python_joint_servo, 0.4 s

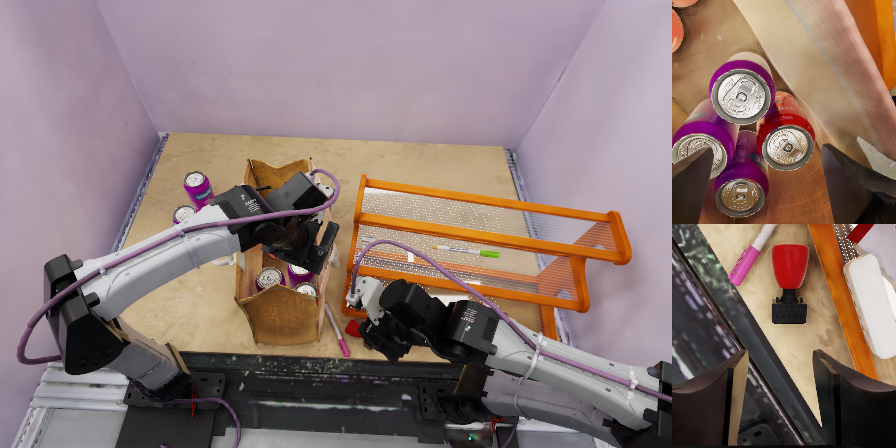R joints 63 51 37 -42 2 1, 104 -116 113, 29 49 -82, 87 -49 2, 45. L joints -50 88 83 -58 -8 -24, 230 50 195, 39 -26 -88, -42 -91 8, 76. Camera -127 -15 860, 55 0 -83, 4 -100 2
right.servo_j([1.091, 0.885, 0.653, -0.724, 0.040, 0.010])
right.gripper.move(0.045)
left.servo_j([-0.866, 1.529, 1.443, -1.006, -0.138, -0.422])
left.gripper.move(0.076)

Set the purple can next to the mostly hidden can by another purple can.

left.servo_j([-0.817, 1.521, 1.237, -0.829, -0.144, -0.370])
left.gripper.move(0.075)
